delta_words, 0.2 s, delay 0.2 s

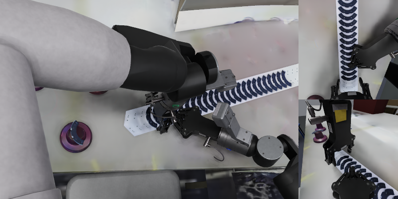R 229 695 205, -81 42 42, 46 -1 89, 0. L 179 673 195, 1 100 0, 34 -1 -94, 66. Camera 706, 22 92 32, 97 -24 0

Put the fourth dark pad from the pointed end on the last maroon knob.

R right 3 down 9 near 3 tipnear 1 tipright 1 L down 12 tipaway 0 close 1
